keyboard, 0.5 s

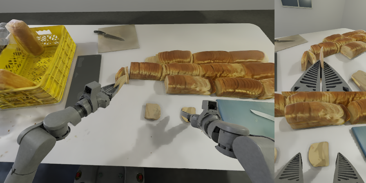R 293 654 238, 10 85 52, 98 0 -19, 113. L -124 553 370, 48 43 77, 85 0 -53, 0. Camera 721, -2 86 51, 100 3 0

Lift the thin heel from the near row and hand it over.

R> d3 f40 w25 z2 L> a63 r19 w31 i1 q6
